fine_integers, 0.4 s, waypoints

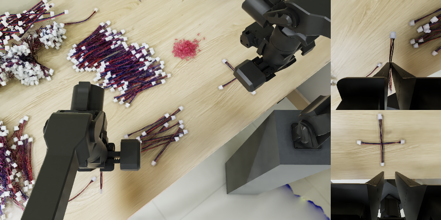R 169 -303 80, -3 1 -100, -2 -100 -1, 20. L 231 127 59, -1 1 -100, -59 -81 0, 2. Camera 35 94 796, 27 -20 -94, -60 -80 0
16918,-30317,8040,-31329,286,526,1976,23051,12745,5880,-29818,9674,232,184

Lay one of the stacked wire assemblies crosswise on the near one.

16921,-30324,8023,-31357,207,544,2024,22529,21766,3875,-31371,232,226,0
